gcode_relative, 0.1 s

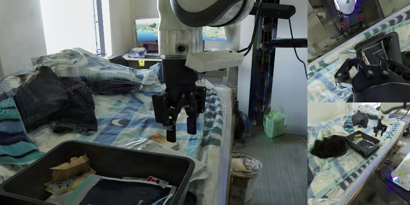R 364 -52 229, -11 14 -98, 41 91 8, 61. Camera 206 490 521, 35 -86 -36, -92 -38 0

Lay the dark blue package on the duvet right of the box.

G91 G1 X12.2 Y6.2 Z-2.1 A-1.2 B0.8 C-3.9 S61.6
